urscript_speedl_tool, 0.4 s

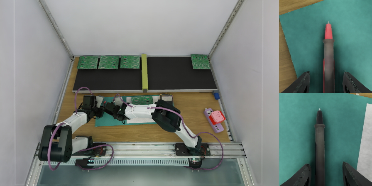R -126 928 415, -13 82 55, 96 -3 27, 37. L -262 931 424, 15 84 53, 96 0 -27, 37. Camera 950, 0 86 51, 100 0 0

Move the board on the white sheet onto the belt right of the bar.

speedl(in_tool([0.035, 0.059, -0.102, -0.33, 0.15, -0.62]), a=5) # right
rq_move(118) # right
speedl(in_tool([0.107, -0.060, -0.091, 0.27, 0.09, 0.44]), a=5) # left
rq_move(122) # left
